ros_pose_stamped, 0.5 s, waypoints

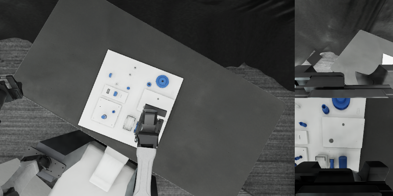R 349 -105 59, 18 3 -98, 16 -99 0, 48. L 274 451 221, 60 44 -67, 57 -82 -3, 74. Camera 442 -57 1194, 4 2 -100, 47 -88 0
right_pose: {position: {x: 0.3488, y: -0.1047, z: 0.0585}, orientation: {x: -0.992, y: -0.081, z: -0.093, w: 0.009}}
right_gripper: {position: 0.0484}
left_pose: {position: {x: 0.2745, y: 0.4514, z: 0.2213}, orientation: {x: -0.875, y: -0.266, z: -0.382, w: 0.132}}
left_gripper: {position: 0.0739}

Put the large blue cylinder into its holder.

right_pose: {position: {x: 0.3589, y: -0.1021, z: 0.0342}, orientation: {x: -0.993, y: -0.082, z: -0.084, w: 0.006}}
right_gripper: {position: 0.0481}
left_pose: {position: {x: 0.2745, y: 0.4512, z: 0.2214}, orientation: {x: -0.875, y: -0.266, z: -0.381, w: 0.132}}
